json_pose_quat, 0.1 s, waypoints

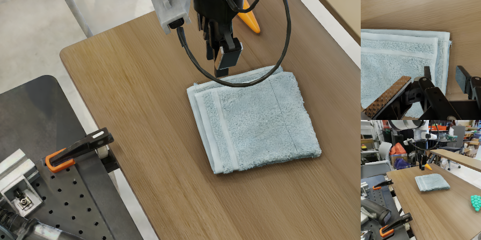R 562 168 74, -5 -16 -99, 19 97 -17, 40. Camera 265 -291 811, 23 45 -86, 89 -45 0
{"arm": {"position": [0.562, 0.168, 0.074], "rotation": [0.016, -0.097, -0.992, 0.083], "gripper": 0.040}}

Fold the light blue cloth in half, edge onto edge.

{"arm": {"position": [0.582, 0.171, 0.061], "rotation": [0.012, -0.113, -0.988, 0.104]}}
